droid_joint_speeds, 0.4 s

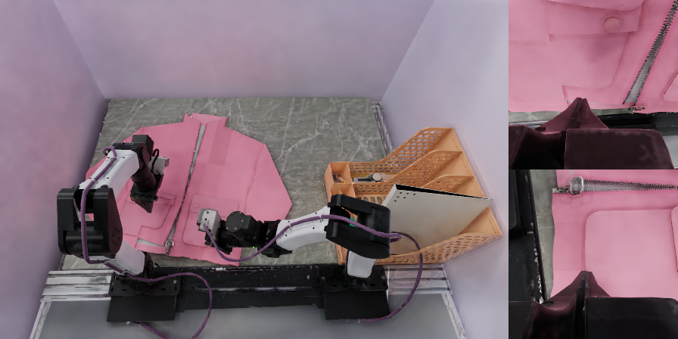R joints 75 101 42 30 -4 -2, 107 127 66, 16 86 -48, 98 -19 -1, 0. L joints 0 88 57 -60 -1 9, 215 310 77, -1 1 -100, -16 -99 -1, 0. Camera -183 16 968, 51 -3 -86, -2 -100 2

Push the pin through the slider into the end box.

[0.00, 0.01, 0.00, 0.01, -0.01, 0.01, 1.00, 0.00, -0.01, 0.00, 0.01, -0.01, 0.01, 1.00]
